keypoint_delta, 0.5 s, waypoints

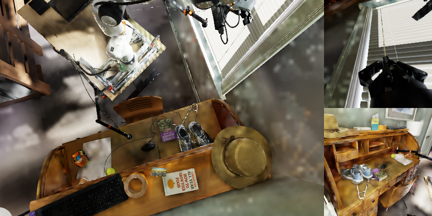R 399 766 556, 66 75 5, -9 1 100, 6. Camera 1642, 0 98 18, 100 0 0

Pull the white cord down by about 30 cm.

R502695499502500513502499501
